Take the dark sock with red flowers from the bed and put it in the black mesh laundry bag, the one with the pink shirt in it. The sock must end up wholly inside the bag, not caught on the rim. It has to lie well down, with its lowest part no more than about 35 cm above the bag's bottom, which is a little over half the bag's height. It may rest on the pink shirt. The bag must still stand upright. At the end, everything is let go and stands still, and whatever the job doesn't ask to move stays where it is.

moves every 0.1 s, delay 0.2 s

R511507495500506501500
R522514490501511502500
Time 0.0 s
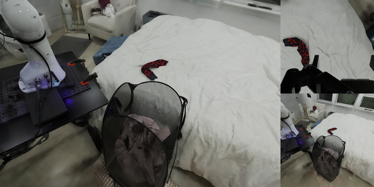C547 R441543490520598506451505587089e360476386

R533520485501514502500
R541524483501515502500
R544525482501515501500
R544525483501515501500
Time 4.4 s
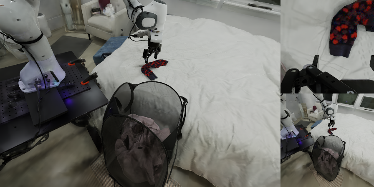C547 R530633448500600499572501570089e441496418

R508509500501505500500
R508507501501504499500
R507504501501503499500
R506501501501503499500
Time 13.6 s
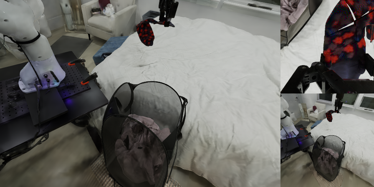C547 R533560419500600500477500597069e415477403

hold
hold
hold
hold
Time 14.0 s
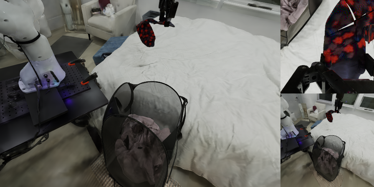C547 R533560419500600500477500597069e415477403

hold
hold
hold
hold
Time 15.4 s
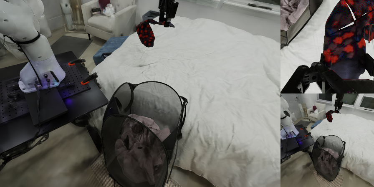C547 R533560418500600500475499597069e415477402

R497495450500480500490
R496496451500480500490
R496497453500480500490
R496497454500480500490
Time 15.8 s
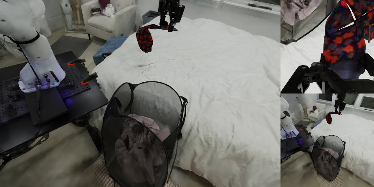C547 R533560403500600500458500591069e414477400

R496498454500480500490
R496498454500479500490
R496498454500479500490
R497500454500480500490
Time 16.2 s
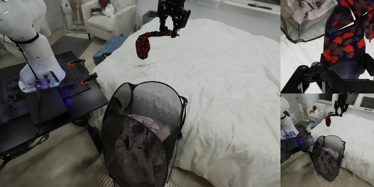C547 R533559388500600500442500582069e414476397

R499502454501480500490
R500504454501480500490
R502511455501480500490
R505517457500480500490
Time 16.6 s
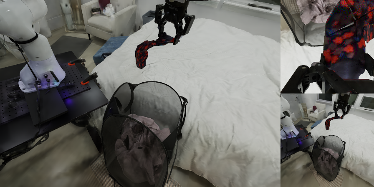C547 R531560374500600500428500569069e414477395

R507521458500480499490
R510529463500479498490
R512536467500479498490
R512540471500480498490
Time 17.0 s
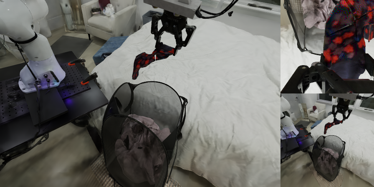C547 R528564361498600500417498555069e416478392

R511545478500485498490
R510548483499491497490
R509549487499494497490
R508550492499496497490
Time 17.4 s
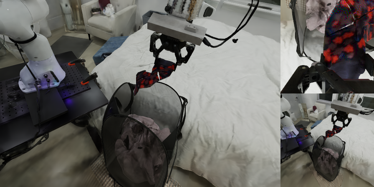C547 R529576353497600501409497541069e420480389

R507550495499497497490
R507550496499497497490
R507550497500497498490
R507550497500497498490
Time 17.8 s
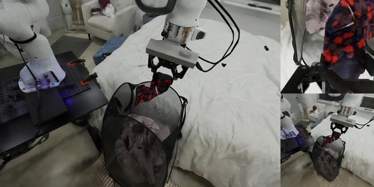C547 R529590351498600500408498539069e425483387

R508550496499498497490
R508550496499498497490
R508551497499498497490
R508550497499498497490
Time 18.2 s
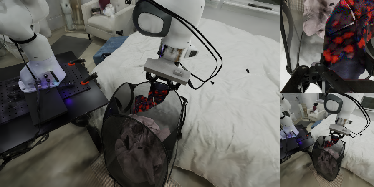C547 R529605351498600501408497539069e430486386

R508551497499497497490
R508551497499497498490
R508551498500497498490
R509551498500497497490
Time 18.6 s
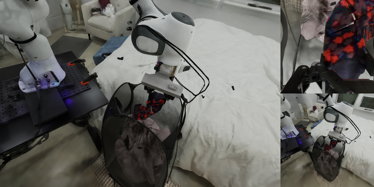C547 R529620351498600500408498539069e436491384

R510551498500497497490
R510551498500497497490
R511551498500497497490
R512552498500497497490
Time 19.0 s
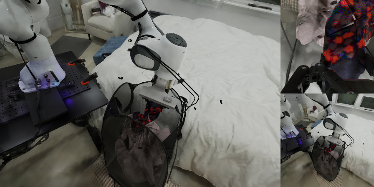C547 R528635350497600501408497539069e442497382

R514552498499497497490
R514552498499497497490
R514549498500497497490
R514544498500498497490
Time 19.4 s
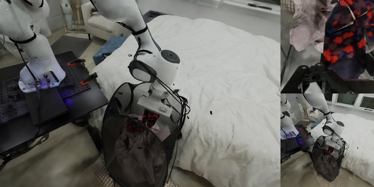C547 R527649350497600500408497539068e448505380

R514537498500498497490
R515527497500498497490
R514522498500497497490
R514518498500497497490
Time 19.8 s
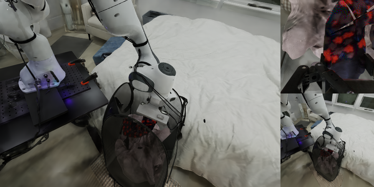C547 R527661350497600501408497539068e453513379

R513517499499497497490
R512516499499497497490
R512515499499497497490
R511515499499497497490
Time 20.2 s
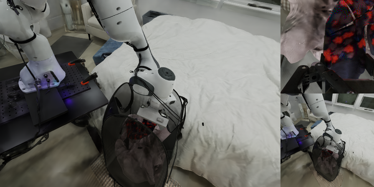C547 R528666350497600501408497539068e455516378

R511515499499497497490
R511514499500497497490
R511511500500497497490
R511508499500497497490
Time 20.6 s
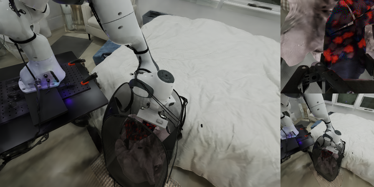C547 R528669350497600500408497539068e456519377

R511505499499497497490
R510504499499497497490
R510504499499497497490
R510504500499497497490
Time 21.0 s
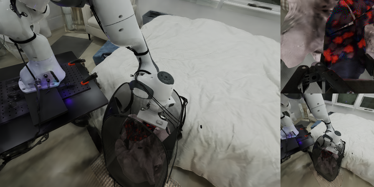C547 R529670350497600501408497539068e456520377

R508504500500498498490
R505504500
R503502499
hold
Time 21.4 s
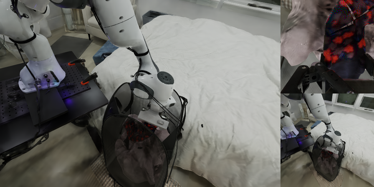C547 R530671350499600500407499538068e457521377

hold
hold
hold
hold
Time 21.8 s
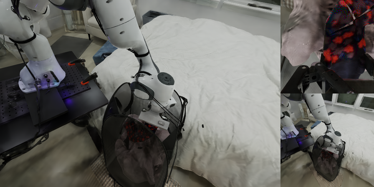C547 R531672350500600500407500537068e457522377

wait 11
R499499501500500500521
R499499501500500500521
R499499501500500500521
R499499501500500500513
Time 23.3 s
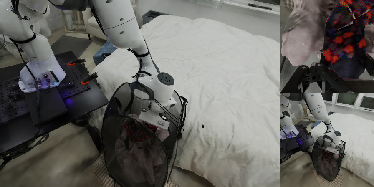C547 R531672350500600500407500538072e457522377

hold
hold
hold
hold
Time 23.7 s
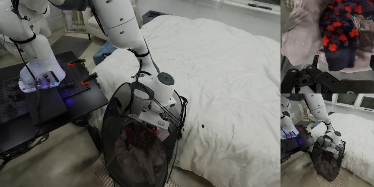C547 R531672350500600500407500537089e457522377

hold
hold
hold
hold
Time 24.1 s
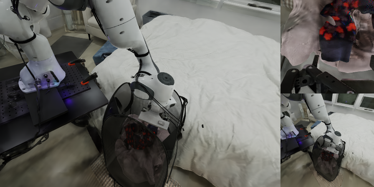C547 R531672350500600501407500537089e457522377

R500490500
R500481499
R500458500
R498438500
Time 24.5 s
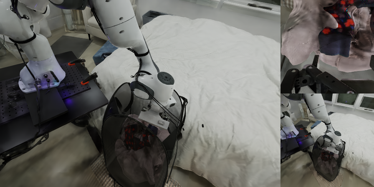C547 R531670350500600500407500537089e456520377

R496423501
R493415501
R491413502
R489415502
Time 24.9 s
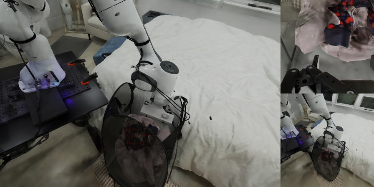C547 R534655350502600500407502538089e451511378

R489418501
R489420500
R490421499
R491421499
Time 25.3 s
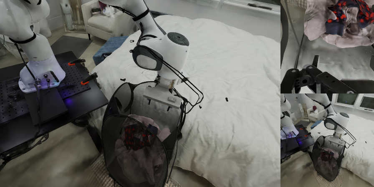C547 R533629350502600501407501537089e441496382

R492421498
R494421497
R496445496
R498469495498501502500
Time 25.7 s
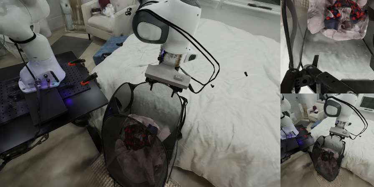C547 R532605351502600502407501536089e430486385

R500491495498501502500
R501502495499502503500
R501505495499502503500
R502504495499502503500
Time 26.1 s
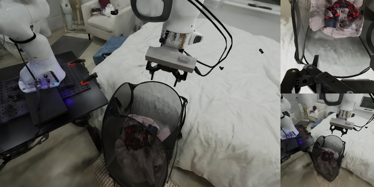C547 R531593351502600501407502536089e424482387

R503503495
R505501496
R505499496
R504499498
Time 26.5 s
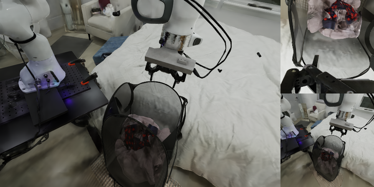C547 R530594351500600501407500537089e425483386

R502499499
hold
hold
hold
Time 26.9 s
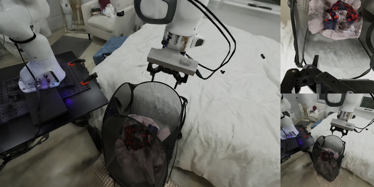C547 R531594350500600500407500538089e427484386

hold
hold
hold
hold
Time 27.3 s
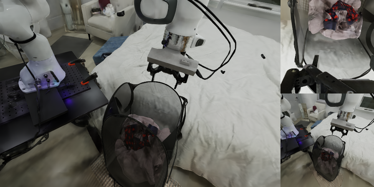C547 R531594350500600500407500538089e427484386

hold
hold
hold
hold
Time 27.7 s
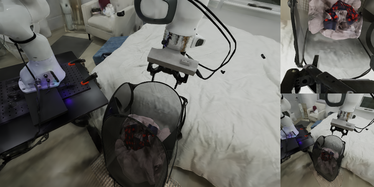C547 R532594350500600500407500538089e427484386

hold
hold
hold
hold
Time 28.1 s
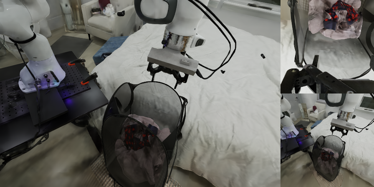C547 R532594350500600500407500537089e427484386

done
